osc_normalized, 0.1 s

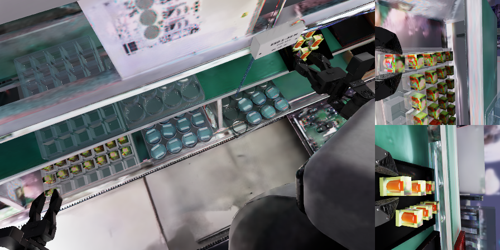R 434 -375 206, 94 -8 -34, -8 -100 0, 40. L 349 624 48, 86 -14 -50, -16 -99 0, 31. Camera 163 171 852, 28 -11 -95, -38 -93 0

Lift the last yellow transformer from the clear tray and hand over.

[-0.014, 0.004, 0.003, 0.000, 0.000, 0.000, 0.12, 0.000, 0.000, 0.043, 0.000, 0.000, 0.000, 0.62]
